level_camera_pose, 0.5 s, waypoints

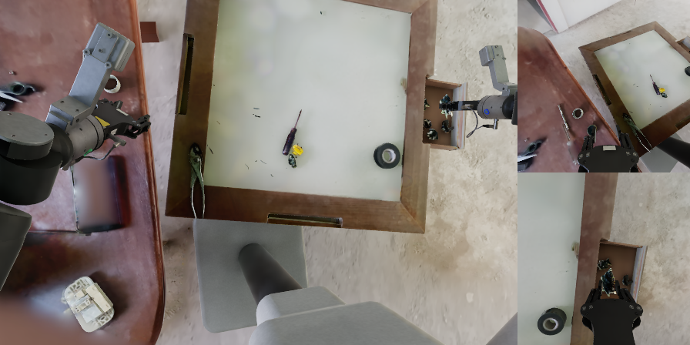R 702 775 240, 9 96 25, 99 -10 2, 30. L -140 601 141, 23 88 41, 87 0 -49, 48. Camera 849, 17 98 5, 99 -17 0
R676694310509596525599490502030 L465650285523588541587500451048

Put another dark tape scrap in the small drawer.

R687694308516596522598486487023
